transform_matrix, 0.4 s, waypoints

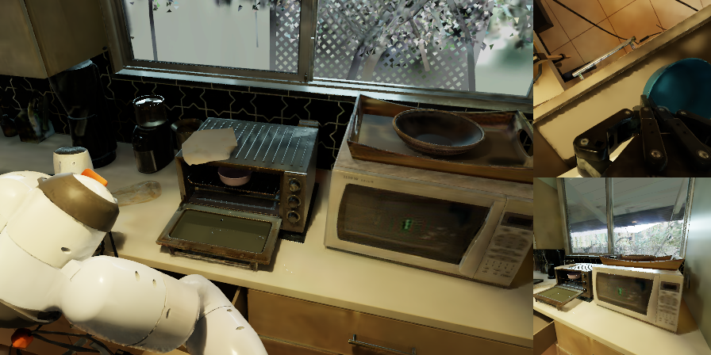R 180 504 68, -9 7 -99, 42 91 2, 3. Camera -362 -245 862, 77 30 -56, 36 -93 0
matrix: -0.904 0.417 -0.094 0.180 0.412 0.909 0.066 0.504 0.113 0.021 -0.993 0.068; gripper: 0.003

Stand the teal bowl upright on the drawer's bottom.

matrix: -0.898 0.431 -0.087 0.197 0.430 0.902 0.026 0.501 0.090 -0.014 -0.996 -0.075; gripper: 0.000
